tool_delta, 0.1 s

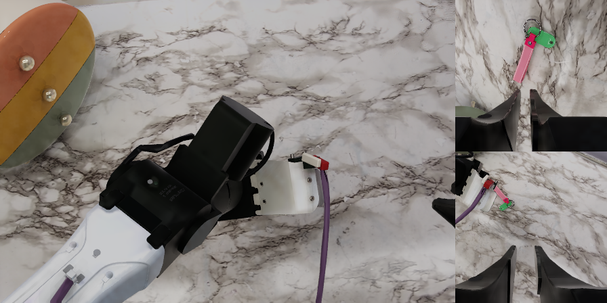R 207 482 155, -61 36 71, 76 1 65, 23. L -29 642 223, 27 87 42, 15 39 -91, 13. Camera 754, -2 92 38, 100 2 0

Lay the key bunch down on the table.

R500500500500500500501 L506497493501502500499
